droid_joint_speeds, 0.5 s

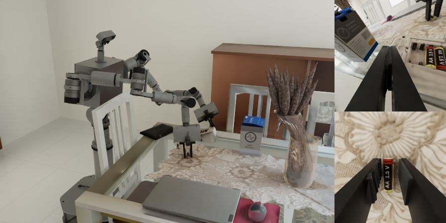R joints 5 83 -11 -27 100 74 110, 559 -179 19, 12 -14 -98, -92 -38 -6, 25. L joints 42 86 -86 -66 -68 43 77, 618 133 86, 50 -82 -29, -83 -36 -43, 0. Camera 982 -1680 836, -32 88 -34, 94 34 0

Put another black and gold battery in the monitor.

[0.00, 0.01, 0.00, 0.02, 0.00, 0.01, -0.01, 0.92, 0.00, 0.00, 0.00, 0.00, 0.00, 0.00, 0.00, 1.00]
